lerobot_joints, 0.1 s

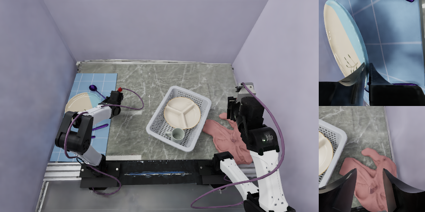R joints 10 40 67 -58 22 -4, 194 -336 317, 85 -23 -47, -13 -96 25, 45. L joints -16 91 44 -11 -42 27, 328 344 72, 54 54 -64, -26 -62 -74, 6. Camera -175 24 970, 50 -3 -86, -2 -100 2
{"right_j1.pos": 9.7, "right_j2.pos": 39.5, "right_j3.pos": 66.9, "right_j4.pos": -57.9, "right_j5.pos": 21.8, "right_j6.pos": -4.0, "right_grip.pos": 53, "left_j1.pos": -15.8, "left_j2.pos": 91.3, "left_j3.pos": 43.7, "left_j4.pos": -11.5, "left_j5.pos": -42.1, "left_j6.pos": 26.7, "left_grip.pos": 7}

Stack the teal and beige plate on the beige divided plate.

{"right_j1.pos": 9.7, "right_j2.pos": 39.5, "right_j3.pos": 66.9, "right_j4.pos": -57.9, "right_j5.pos": 21.8, "right_j6.pos": -4.0, "right_grip.pos": 53, "left_j1.pos": -16.1, "left_j2.pos": 90.2, "left_j3.pos": 44.5, "left_j4.pos": -11.1, "left_j5.pos": -48.4, "left_j6.pos": 27.5, "left_grip.pos": 0}
